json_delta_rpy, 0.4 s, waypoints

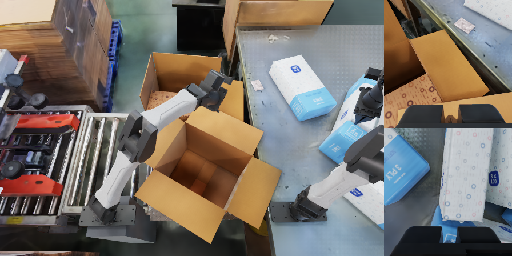R 277 -557 508, 17 -25 -95, -48 -87 14, 0. L 422 -73 391, 47 -47 -74, -62 -78 10, 0. Camera -122 46 1212, 48 -1 -88, -2 -100 0

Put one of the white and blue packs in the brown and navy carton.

{"right": {"position": {"x": -119.5, "y": 4.7, "z": 19.4}, "rotation": {"roll": -0.6, "pitch": 10.3, "yaw": -11.1}}, "left": {"position": {"x": -0.1, "y": 0.0, "z": 1.9}, "rotation": {"roll": -0.2, "pitch": 0.2, "yaw": -0.1}}}
